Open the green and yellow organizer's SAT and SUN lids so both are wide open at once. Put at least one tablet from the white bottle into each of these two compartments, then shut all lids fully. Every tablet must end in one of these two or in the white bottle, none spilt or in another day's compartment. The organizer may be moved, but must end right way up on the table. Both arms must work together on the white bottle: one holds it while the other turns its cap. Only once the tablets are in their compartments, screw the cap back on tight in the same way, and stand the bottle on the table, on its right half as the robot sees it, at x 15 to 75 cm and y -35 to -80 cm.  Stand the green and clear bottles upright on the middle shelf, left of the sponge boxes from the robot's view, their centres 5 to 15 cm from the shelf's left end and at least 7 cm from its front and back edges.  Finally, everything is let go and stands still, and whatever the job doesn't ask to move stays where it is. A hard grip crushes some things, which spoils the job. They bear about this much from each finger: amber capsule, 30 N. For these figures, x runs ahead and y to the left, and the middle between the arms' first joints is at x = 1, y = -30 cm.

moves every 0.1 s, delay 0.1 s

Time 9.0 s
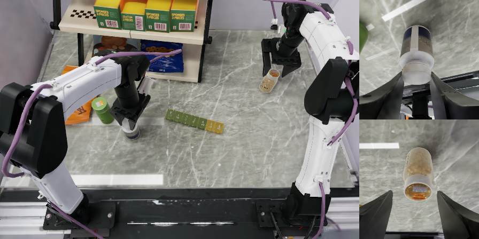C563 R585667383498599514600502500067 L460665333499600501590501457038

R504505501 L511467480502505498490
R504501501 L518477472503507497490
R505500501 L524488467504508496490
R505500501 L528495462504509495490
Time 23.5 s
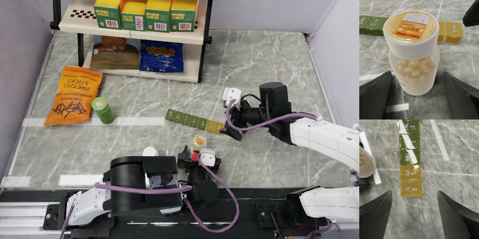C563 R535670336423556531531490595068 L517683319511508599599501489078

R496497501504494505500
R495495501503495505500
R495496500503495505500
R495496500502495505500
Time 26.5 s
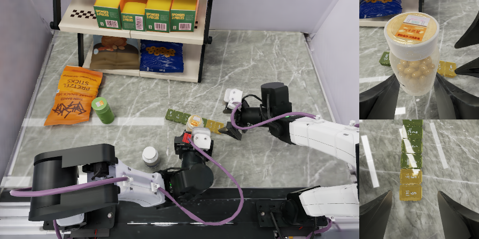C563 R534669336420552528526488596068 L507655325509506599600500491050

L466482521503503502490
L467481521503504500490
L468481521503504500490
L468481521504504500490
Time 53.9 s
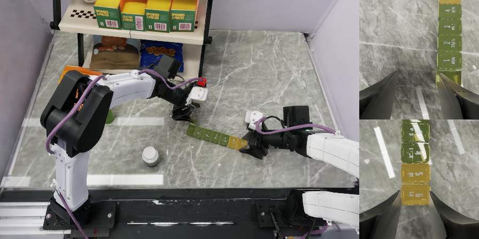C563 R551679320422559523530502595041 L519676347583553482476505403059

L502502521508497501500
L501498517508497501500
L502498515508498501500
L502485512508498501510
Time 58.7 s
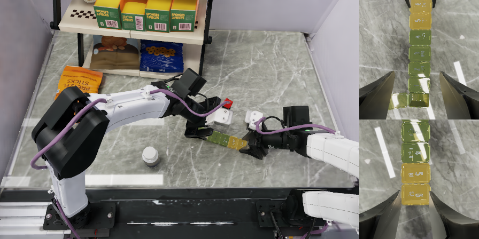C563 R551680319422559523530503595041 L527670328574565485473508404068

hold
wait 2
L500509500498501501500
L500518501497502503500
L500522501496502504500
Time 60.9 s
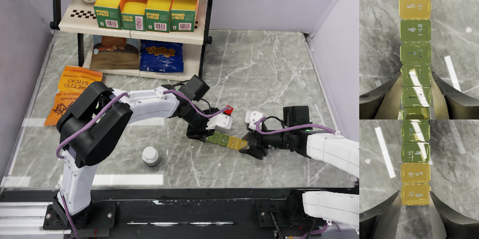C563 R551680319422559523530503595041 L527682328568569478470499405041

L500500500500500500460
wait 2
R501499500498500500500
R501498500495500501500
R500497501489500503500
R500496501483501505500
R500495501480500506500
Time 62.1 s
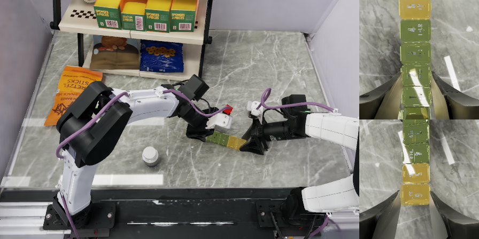C563 R551678321417555508529530591043 L527682328568569478470499405041

R501496498483500504500
R501497498489500503500
R501497498492500502500
R501498497495500501516
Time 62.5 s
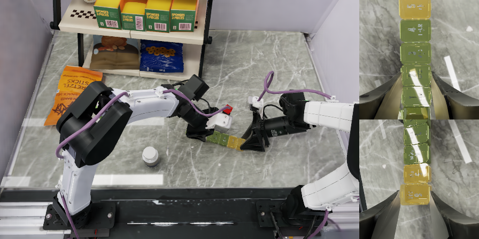C563 R551677321415553502527541587044 L527682328568569478470499405041

R501498497496500501516
R501498497496500501513
R500498499
R499497501
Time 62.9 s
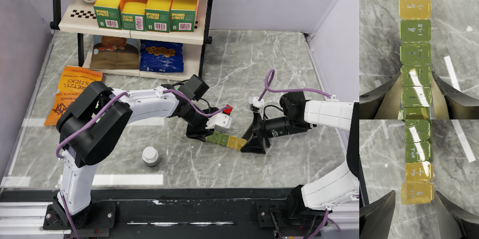C563 R552678320415553500528544585058 L527682328568569478470499405041

R499497502
R499498501
R501500506508501497500
R503502511515502494500
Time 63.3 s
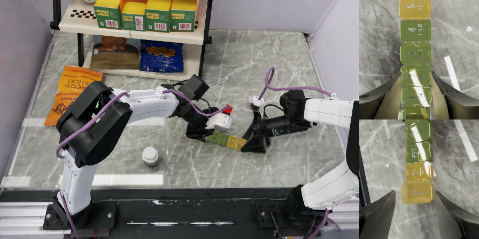C563 R552677321415553500527544585058 L527682328568569478470499405041

R503501512521502493500
R503501509523502492500
R502500508524502492500
R501501507524502492500
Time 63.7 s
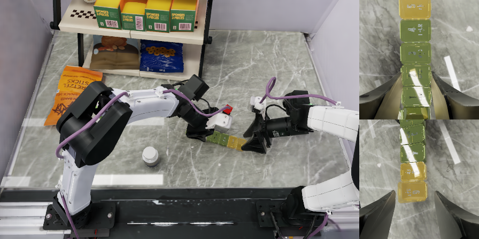C563 R553676322419557513531524592058 L527682328568569478470499405041

R499501506524502492500
R499500506524502492500
R498500502519500494500
R496500497515499496500
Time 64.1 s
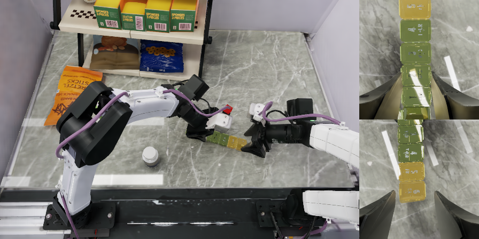C563 R552676321422558523532505595058 L527682328568569478470499405041

R499497504512500497500
R502495509510502498500
R505489517511504498500
R507485520512504498500
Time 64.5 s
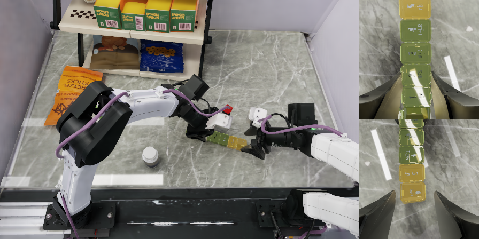C563 R552674322422557527531497595058 L527682328568569478470499405041

R509486527509505498500
R512489534507506499500
R514494541503507499500
R515500543500507499500
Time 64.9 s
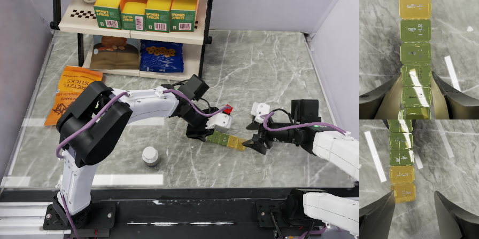C563 R554672327423556531534496594058 L527682328569569478470499405041

R514503541500506499500
R513503539501505498500
R510501528503504498500
R507498520504503498500
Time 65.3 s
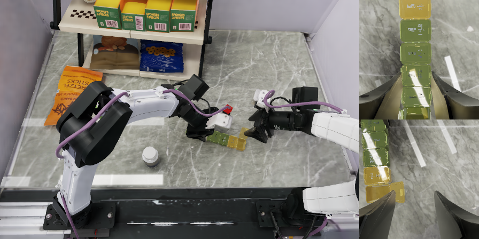C563 R557675336424557531538501592058 L527682328569569478470499405041

R504497513505502498500 L500500499500500500528
R504497512505502498500 L500500499500500500528
R503497511505502498500 L500500500500500500527
R504497511505502498500 L499500500
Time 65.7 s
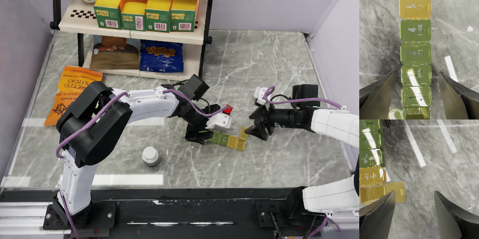C563 R558674337424557532539500592058 L527682328569569478470499405068

R503497511505502498500 L500499500
R502497508503501499500 L500500500
R502498505
R500485499503501500500
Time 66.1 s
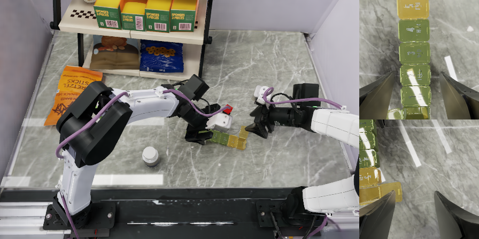C563 R558674340426557534539496592058 L527682328569569478470499405068

R499475494503501500500
R499475492503500500500
R497478483506500500500 L499490499501500498500
R496487475507499500500 L499482499503500497500
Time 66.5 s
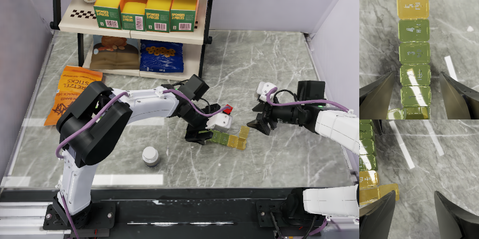C563 R559666341426555540540488591058 L527682328569569478470499405068

R496494469507499500500 L499476499504500496500
R496498470507499500500 L500473499504500495500
R496501478505499500500 L498475498504500496500
R496503483503499500500 L497482497502500497500
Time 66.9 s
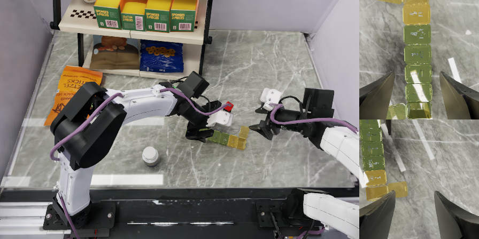C563 R558662334427551546540477589058 L528675329572567481470505405068

R497505485502499500500 L496487495
R497506485 L495489495501500498500
R497506484501499500500 L495488494
R496506485501499500500 L495486494501500498500
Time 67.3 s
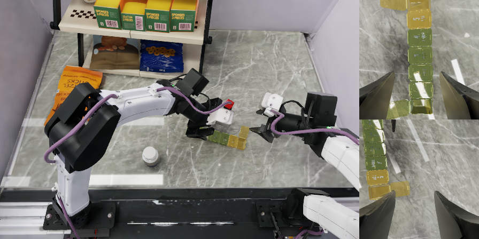C563 R558661333427549548540473588058 L528673329572567482471506405068

R496507485 L497486495
R497508488 L496490495
R498510490 L496494495
R498511490 L495497495
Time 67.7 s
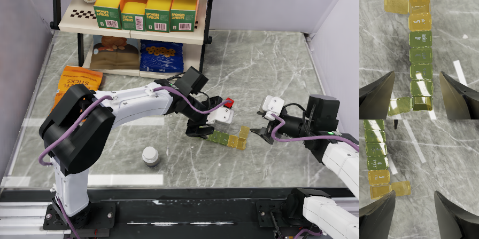C563 R558660332428548549540471587058 L528671330573566483471508405068

R497511490497499501500 L496497495
R497511490497499501500 L496497495
R498509491 L496497494
R498504495 L496497495
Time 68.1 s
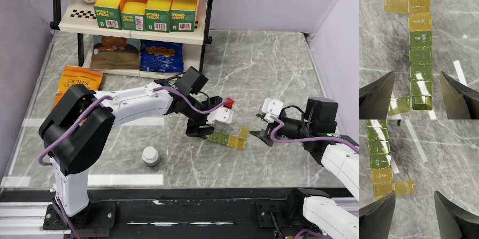C563 R558663330427549548540473588058 L528671329573566483471508405068

R499500498 L497498496
R498499499 L499499498
hold
hold
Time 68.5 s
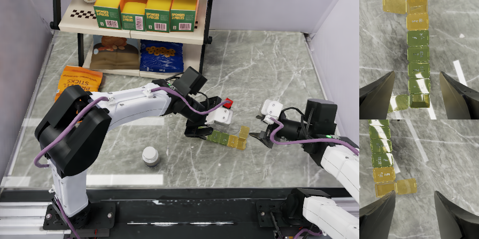C563 R558663329427549548540473588058 L527670328573566482470507405068

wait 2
L492489504497499502500
L483478509494498505500
L485477509495498504500
R493499498497503500508 L485470523497493499517
R487499496495506500508 L483473528498489495517
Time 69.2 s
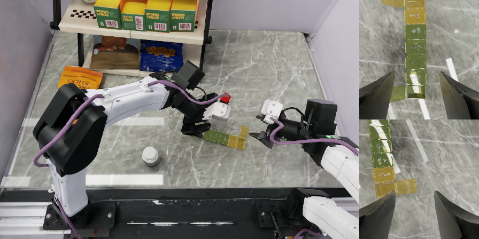C563 R558662329427549548540474588060 L523666330571567481473501404073

R486499496494507499506 L484477529498488494513
R484500497491513497500 L482475535499484490500
R482501498487518496500 L482476536500483488500
R484502499488518496500 L486480530500485488500
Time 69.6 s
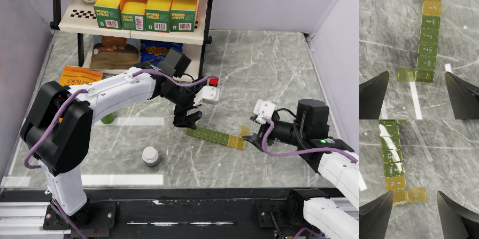C563 R549662326428553545542481589066 L516661339577563490487499401085

R486499502488521496500 L484479532501484487500
R487496506488525496500 L483477534502484486500
R487492508490522496500 L484479530502485487500
R484490508490523497500 L480475533503485486500
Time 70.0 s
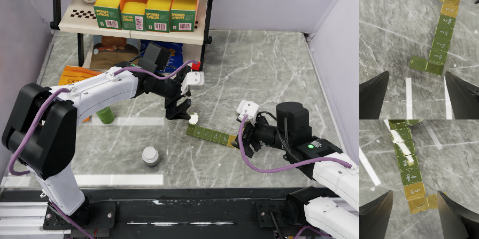C563 R541663322435560545551491586066 L509657347584555502503498400085

R486492508489525496500 L478473533504484485500
R485493506490523496500 L479474530504486486500
R483492505490522496500 L474472530505485485500
R485492506490523496500 L473470528505485485500
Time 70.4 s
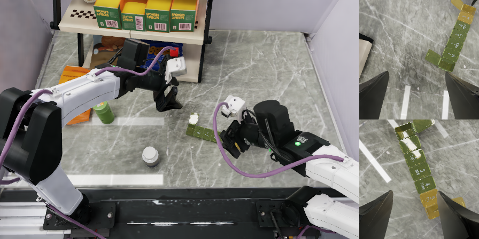C563 R533663321442567546563500578066 L501652354588545515518498402085

R484491506490522496500 L472472525505486485500
R483492505490522496500 L469469524506486485500
R483492504491522496500 L468468523507487485500
R483492503491521496500 L465468521507487485500
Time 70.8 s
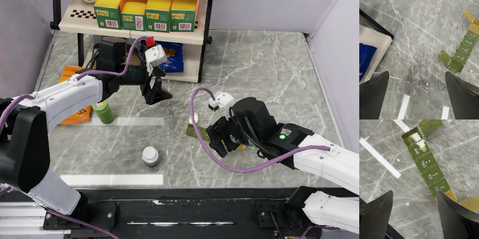C563 R526662320451574545573508568066 L491646359590533529532496405085

R483492502491521496500 L463467517508487485500
R483492503491520495500 L461467513508487486500
R483493502491520495500 L461466510508487486500
R489494503494516495500 L472471510508491489500
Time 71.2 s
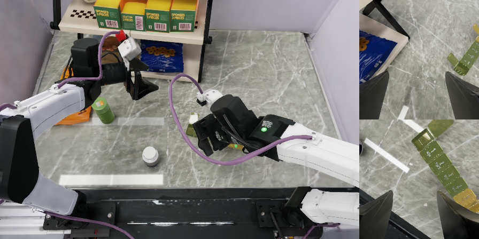C563 R518661319458580542582514556066 L478639362588520542544494410085

R490495502494516495500 L472472506508491489500
R489494501494516495500 L469474502508491490500
R483493501493517495500 L461474498508489489500
R488494502495514495500 L468475501508491491500
